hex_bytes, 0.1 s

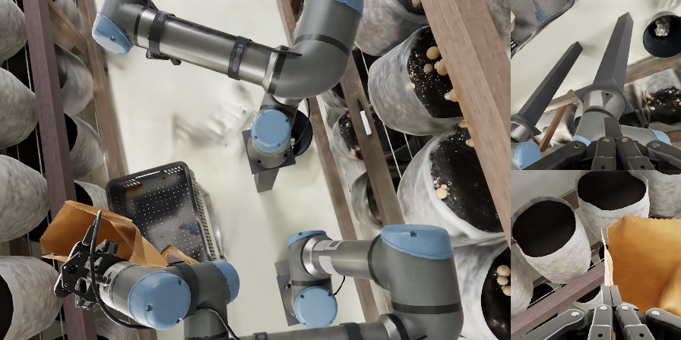R -347 742 -64, -72 69 9, 29 17 94, 2. L -217 904 469, 35 88 -34, 32 22 92, 0. Camera 2192, 0 98 18, 100 0 0

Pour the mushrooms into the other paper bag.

8017D37908947D476AF9D800800800800800800FFE
